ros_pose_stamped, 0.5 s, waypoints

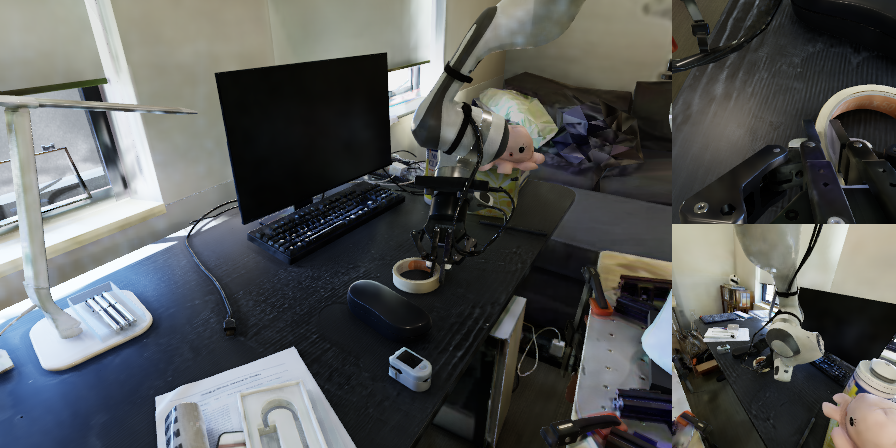R 395 -69 23, -13 72 -69, 99 17 0, 14. Camera 161 620 483, 50 -75 -43, -84 -53 -5
pose: {position: {x: 0.3946, y: -0.0694, z: 0.0226}, orientation: {x: -0.592, y: -0.702, z: -0.254, w: 0.304}}
gripper: {position: 0.0135}

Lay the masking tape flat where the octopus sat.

pose: {position: {x: 0.3956, y: -0.0661, z: 0.0223}, orientation: {x: -0.587, y: -0.700, z: -0.264, w: 0.310}}
gripper: {position: 0.0004}
